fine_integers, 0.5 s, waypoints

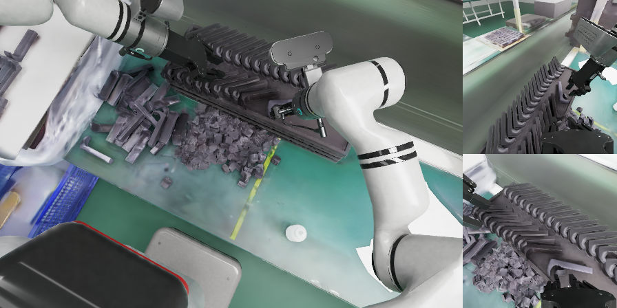R 469 -80 153, 24 24 -94, 69 -73 -1, 25. L 449 78 247, 38 -55 -74, -82 -57 0, 27. Camera 176 -93 763, 24 12 -96, 45 -89 0
46936,-8012,15281,-27600,-10973,-4818,2495,44889,7784,24681,23608,-12302,9059,2722

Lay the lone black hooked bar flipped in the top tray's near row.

44526,-12505,21989,-27640,-11024,-4917,4032,44892,7799,24676,23602,-12313,9049,2770
